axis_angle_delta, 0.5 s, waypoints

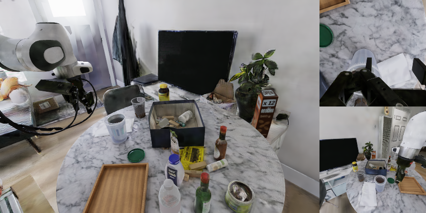R 400 239 248, 7 7 -99, -35 93 4, 65. Camera 156 -426 575, 66 58 -48, 63 -77 -7

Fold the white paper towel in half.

position: 10.4 15.4 -16.0; rotation: -0.21 0.15 0.97 19.4; gripper: 5.0
